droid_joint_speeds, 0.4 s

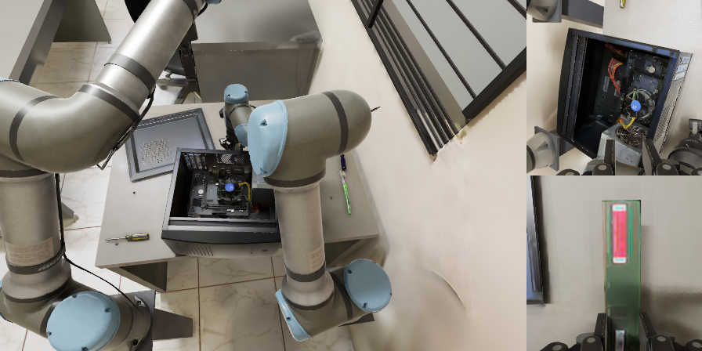R joints 102 -53 100 -138 -89 0, 587 -50 53, 3 0 -100, 20 -98 1, 29. L joints 62 -55 44 -51 -109 -121, 553 70 425, -53 -7 -84, 84 11 -54, 26. Camera -60 -14 980, 48 -12 -87, -13 -99 6

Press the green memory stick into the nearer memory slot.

[0.00, -0.54, 0.20, -0.02, -0.04, -0.54, 0.78, 0.00, 0.00, 0.00, 0.00, 0.00, 0.00, 0.70]
